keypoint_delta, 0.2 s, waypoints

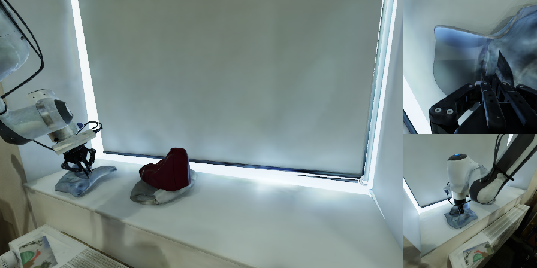R -476 300 755, 21 95 22, -68 30 -67, 11. Camera 339, -1 21 98, 100 5 0

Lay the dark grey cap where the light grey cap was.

R500500500510496510490504490
